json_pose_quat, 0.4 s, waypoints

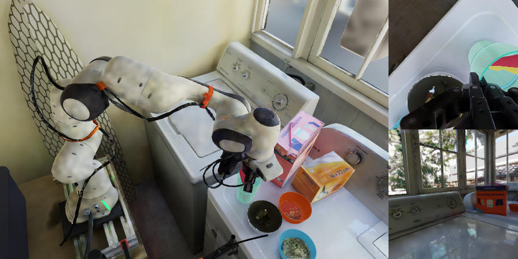R 487 -377 129, 2 2 -100, 72 70 3, 4. Camera 90 -729 899, 33 63 -70, 89 -46 0
{"arm": {"position": [0.487, -0.377, 0.129], "rotation": [0.004, 0.389, 0.921, 0.014], "gripper": 0.004}}

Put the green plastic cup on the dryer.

{"arm": {"position": [0.488, -0.374, 0.130], "rotation": [0.006, 0.390, 0.920, 0.017], "gripper": 0.000}}
